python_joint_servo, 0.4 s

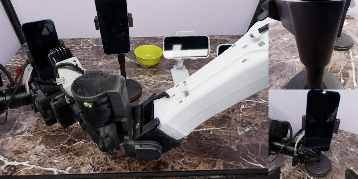R joints 89 132 84 44 46 2, 167 185 168, 77 63 -6, 63 -78 1, 94. L joints -1 112 11 78 52 18, 293 261 49, 56 -79 -24, -82 -58 2, 16. Camera -157 32 435, 75 -1 -66, -2 -100 -1
right.servo_j([1.558, 2.310, 1.468, 0.763, 0.807, 0.036])
right.gripper.move(0.094)
left.servo_j([-0.011, 1.961, 0.196, 1.359, 0.900, 0.319])
left.gripper.move(0.016)

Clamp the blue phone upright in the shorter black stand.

right.servo_j([1.592, 2.234, 1.389, 0.789, 0.880, 0.043])
right.gripper.move(0.095)
left.servo_j([0.035, 1.880, 0.298, 1.077, 1.066, 0.461])
left.gripper.move(0.000)
